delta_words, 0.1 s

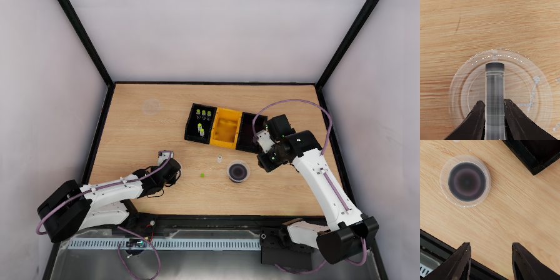R 200 760 339, -14 97 21, 84 1 55, 35. L -176 928 378, 6 79 62, 99 2 -12, 15. Camera 968, 0 87 49, 100 0 0

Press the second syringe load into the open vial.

R right 0 tipaway 0 open 1 L right 5 down 5 away 4 tipaway 1 tipright 1 close 15
